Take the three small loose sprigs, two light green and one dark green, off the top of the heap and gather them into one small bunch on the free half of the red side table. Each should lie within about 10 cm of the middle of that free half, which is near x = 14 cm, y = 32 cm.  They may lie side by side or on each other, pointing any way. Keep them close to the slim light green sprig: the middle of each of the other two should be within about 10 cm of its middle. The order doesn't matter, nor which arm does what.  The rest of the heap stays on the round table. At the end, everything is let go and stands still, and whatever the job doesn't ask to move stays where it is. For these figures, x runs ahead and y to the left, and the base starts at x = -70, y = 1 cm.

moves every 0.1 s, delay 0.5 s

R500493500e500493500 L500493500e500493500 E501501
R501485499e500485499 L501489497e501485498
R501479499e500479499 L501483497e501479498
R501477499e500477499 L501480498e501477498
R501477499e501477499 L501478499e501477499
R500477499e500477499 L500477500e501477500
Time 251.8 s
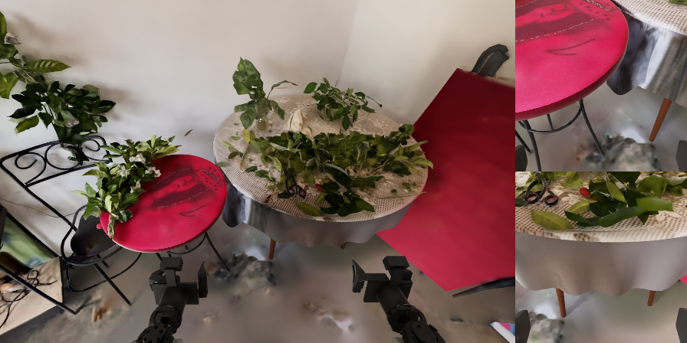C543 R575654330500534594600499500089e570645170 L449655328499536593600500501089e458645169 E500542

R500477499e500477500 L500477499e500477500
R501476500e500476500 L500477499e500476499
R501476500e501476500 L500477500e500476500
R501476500e501477500 L500478500e500477500
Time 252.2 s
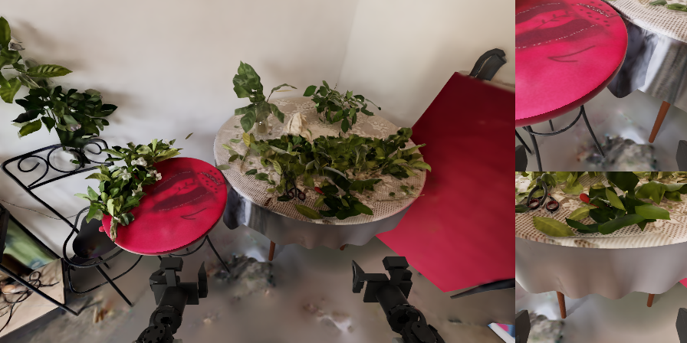C542 R578650327501534594600499500089e572642167 L452652326499536593600500501089e460642167 E500542

R501477499e500477499 L500477500e500477500
R501477499e500477499 L500478499e500477499
R500477499e500477499 L500478499e500477499
R501477500e500477500 L500478499e500477500
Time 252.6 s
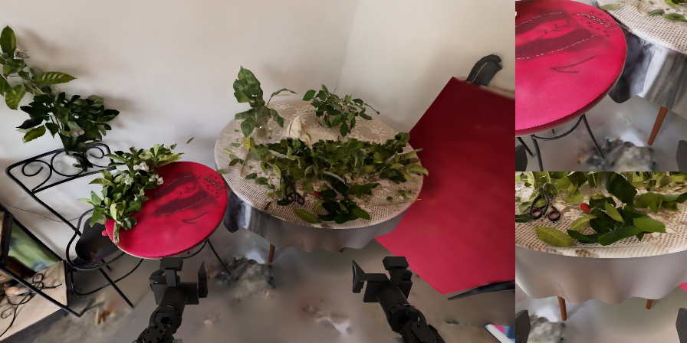C542 R581655329500534594600499500089e576647169 L454657326498536593600500502089e464647168 E500542

R501477500e500477500 L500478500e500477500
R500477499e501476499 L500477500e501476500
R501477499e501476499 L500477500e501477500
R501482500e500483500 L500483500e500483500
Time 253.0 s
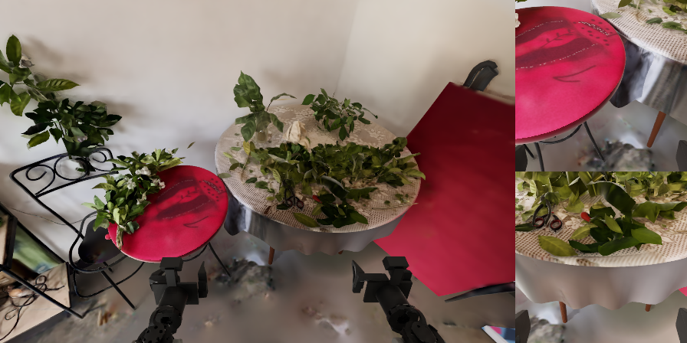C542 R578653323501534594600499500089e573644163 L452655321499536593600500501089e460645162 E500542

R501489500e500490500 L501490500e500490500
R501495500e500495500 L500496499e500495499
R501498499e500496499 Le500496499
Re500497499 Le500497500
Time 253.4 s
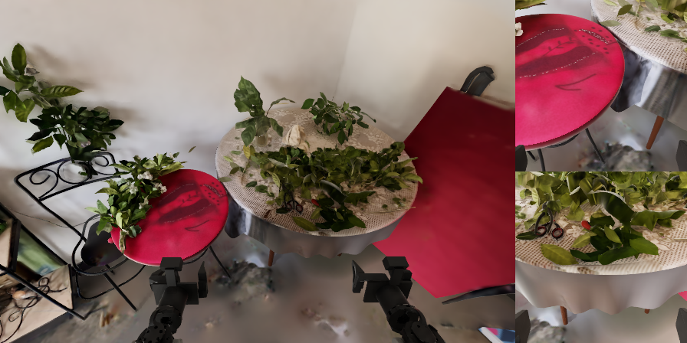C543 R576655324500534594600499500089e571647164 L450656322499536593600500501089e458647163 E500542

R500498499e500497499 Le500497500
R500498500
hold
hold
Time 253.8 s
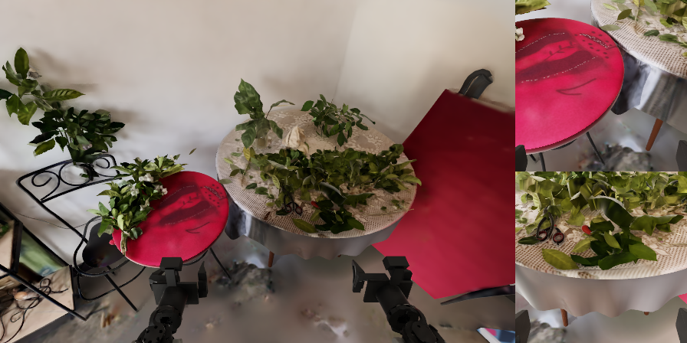C542 R581650327502534594600499499089e574642168 L455652327500536593600500500089e461642169 E500542

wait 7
R500498500
hold
hold
B505499496
B509498492
R500498500 B514496489
L500498501 B518496490
R500498500 L500498501 B519495488
B519495488
R500498500 B519494488
B519494488
B519494488
B519494488
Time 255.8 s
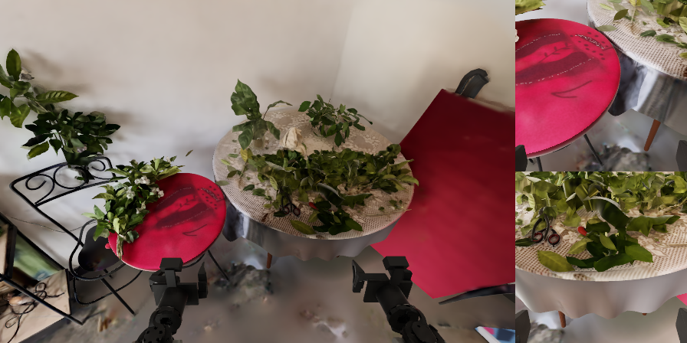C542 R578653327500534594600499500089e574644168 L452654325498536593600500502089e461644166 E500542

B519495488
B519495488
R500498500 B519495489
R500498500 B519495489
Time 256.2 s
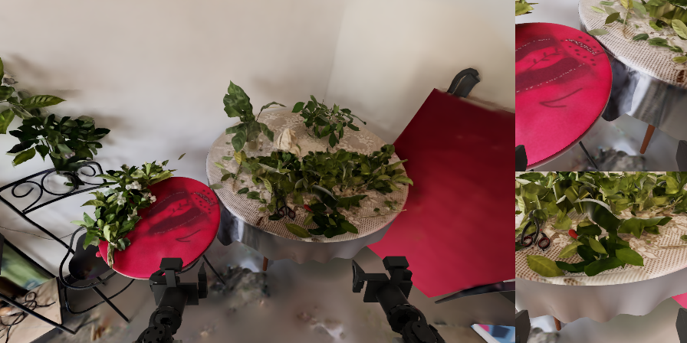C542 R579653329500534594600499500089e574644170 L453654327499537593600500501089e461644169 E500542

B519494489
R500498500 B519494488
R500498500 B519494488
B519494488
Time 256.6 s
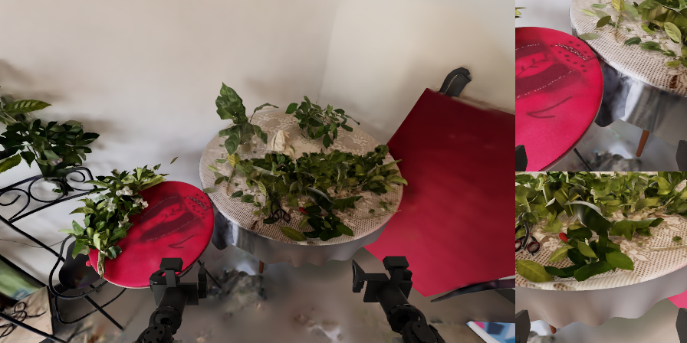C543 R578650324501534594600499499089e571641165 L452652323500537593600500500089e459642165 E500542

B520495488
B520495488
B520495488
R500498500 B519495488
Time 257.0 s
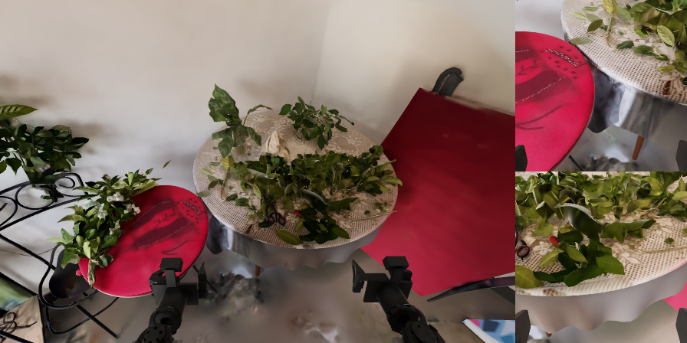C542 R579653327501534594600499499089e573645168 L453655326499537593600500501089e461645167 E500542

R500498500 B519494488
R500498500 B519494488
B519494488
B519494489
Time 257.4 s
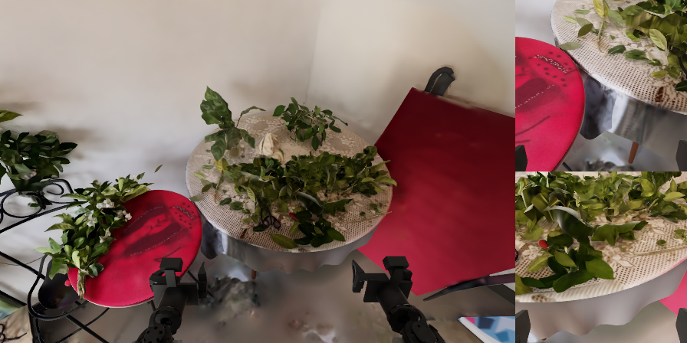C542 R580653323504534594600499497089e570644164 L454654325502537593600500498089e458644166 E500542

B519495489
B519495488
B519495488
B520495488
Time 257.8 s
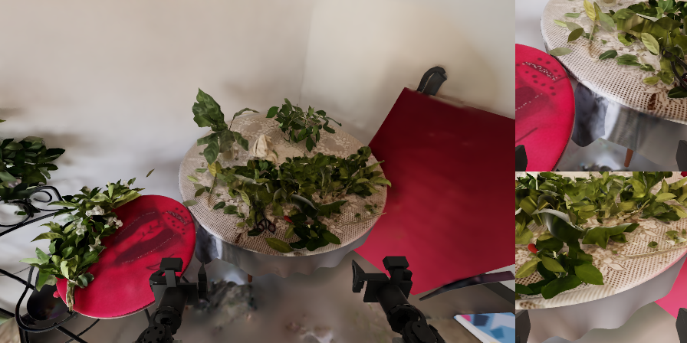C543 R581656327501534594600499499089e575648168 L454658326499537593600500501089e462648167 E500542

B520495488
B520494488
R500498500 B520494488
B519494488
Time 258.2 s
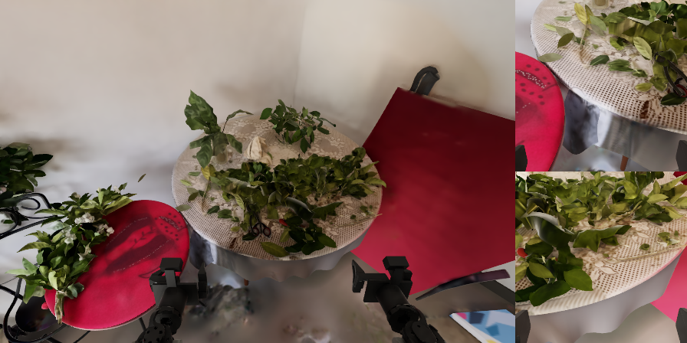C543 R579657324501534594600499499089e573649165 L453659323500537593600500500089e460649165 E500542

R500498500 B519495488
B519495488
B519495488
B519495489
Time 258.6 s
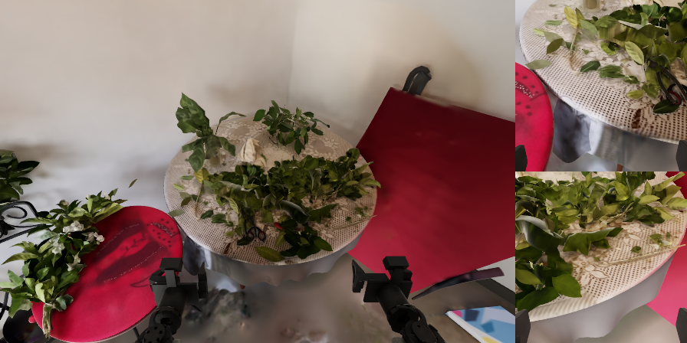C542 R577655327501534594600499499089e571646168 L451656326500537593600500500089e458646167 E500542

B519495489
B519494489
B519494488
B520494488
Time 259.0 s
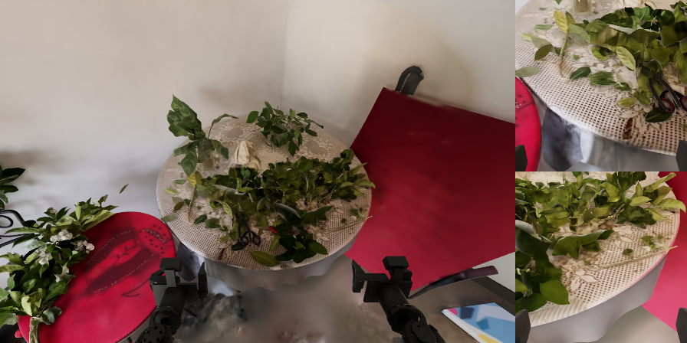C543 R578656325502534594600499498089e570648165 L451658325500537593600500500089e457648166 E500542

B520495488
R500498500 B520495488
B520495488
B519495488
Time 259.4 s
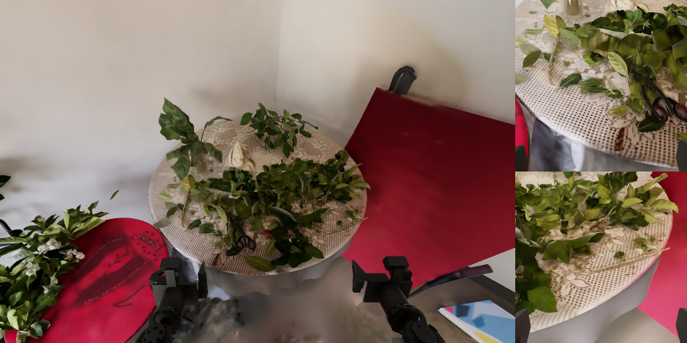C542 R578653327501534594600499499089e572645168 L452655326500537593600500500089e459645167 E500542

R500498500 B519495488
R500498500 B519495488
B519495488
B520494488
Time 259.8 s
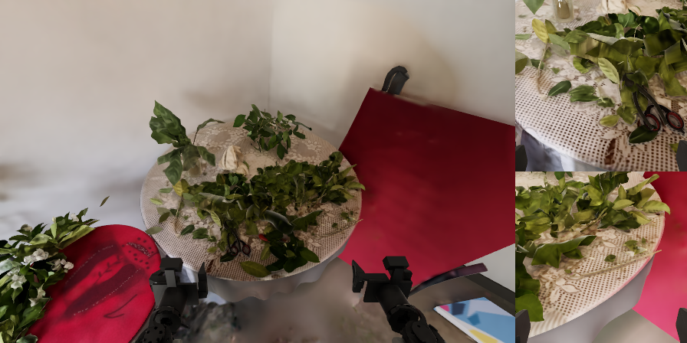C542 R578656328501534594600499499089e571647169 L452657327499537593600500500089e459648169 E500542

B520494488
B520494488
R500498500 B520495489
B519495489
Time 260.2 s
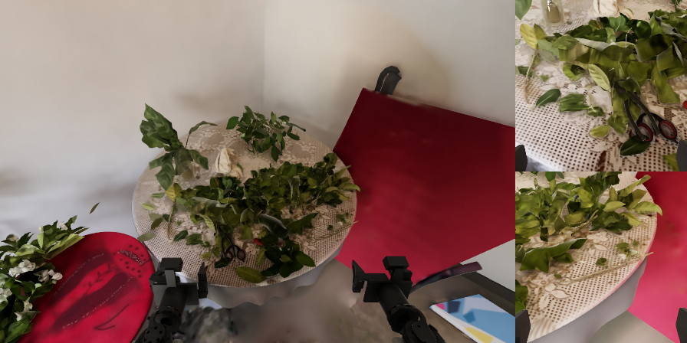C542 R579654327501534594600499499089e573646168 L453656327500537593600500500089e460646168 E500542

B519495488
B519495488
B519495488
B520495488
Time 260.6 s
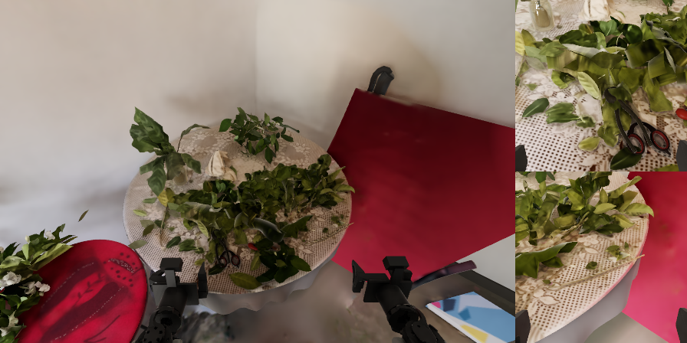C543 R580655327502534594600499499089e573646168 L453656327500537593600500500089e460646168 E500542

B520495488
B520495488
B520495488
B519495488
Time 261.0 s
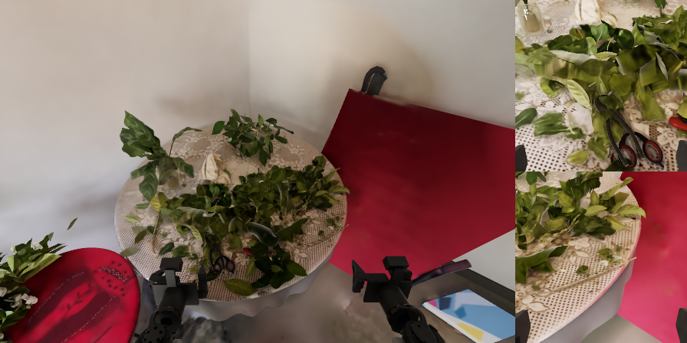C542 R580653327502534594600499498089e572645168 L453655327500537593600500499089e459645168 E500542

B519495488
B519495488
B519495488
R500498500 B520494489
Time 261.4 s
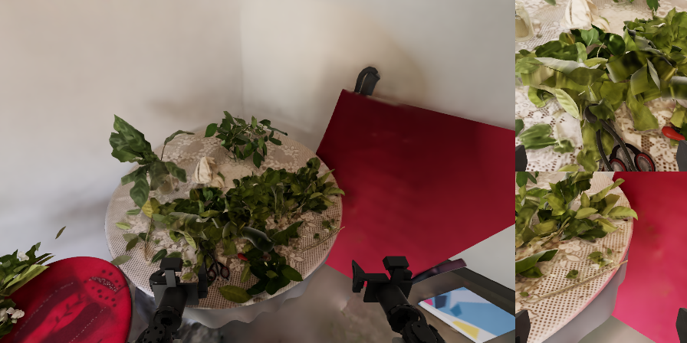C543 R579656326501534594600499500089e574647167 L453657324499537593600500501089e461647166 E500542

B520494489
B520495489
B520495488
B520495488
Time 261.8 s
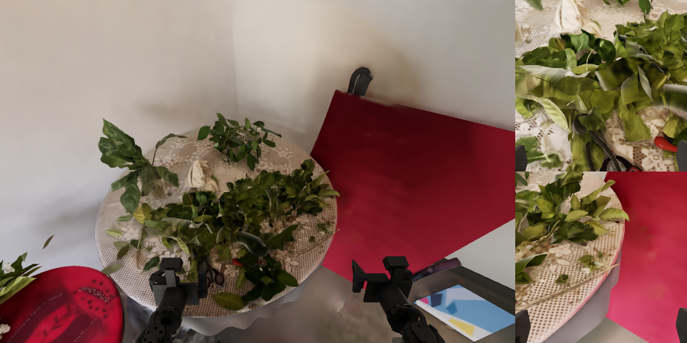C542 R578656324501534594600499500089e573648165 L452658322499537593600500501089e460648163 E500542

B519495488
B519495488
B519495488
B520495488
